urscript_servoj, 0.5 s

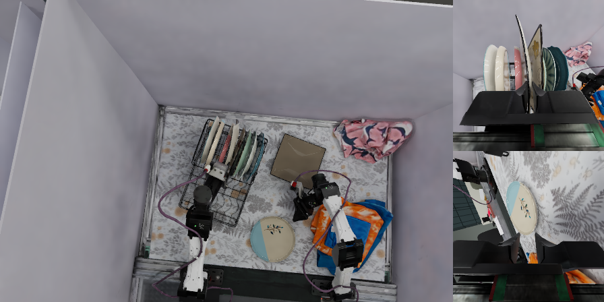R joints 16 134 110 -86 -51 -39, 314 -93 80, -42 68 -61, 53 -36 -77, 33. L joints -2 96 108 -28 20 -1, 489 235 390, 90 -36 -25, -34 -93 12, 8. Camera 364 219 1533, 15 2 -99, 10 -100 0
servoj([0.2804, 2.3426, 1.9251, -1.4955, -0.8847, -0.6877]) # right
rq_move(163) # right
servoj([-0.0340, 1.6805, 1.8905, -0.4829, 0.3461, -0.0236]) # left
rq_move(232) # left

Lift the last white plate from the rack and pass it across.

rq_move(164) # right
servoj([-0.0628, 1.8340, 2.3191, -0.8021, 0.2952, -0.0211]) # left
rq_move(255) # left
